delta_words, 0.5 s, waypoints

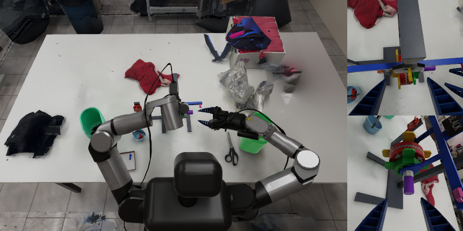R 137 986 580, -83 40 40, -3 -74 67, 50. L 2 875 569, 8 79 61, 99 -10 1, 65. Camera 1157, -1 86 51, 100 1 0

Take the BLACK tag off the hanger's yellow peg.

R tipaway 0 close 1 L right 6 up 25 near 1 tipaway 4 ccw 4 tipleft 6 open 1
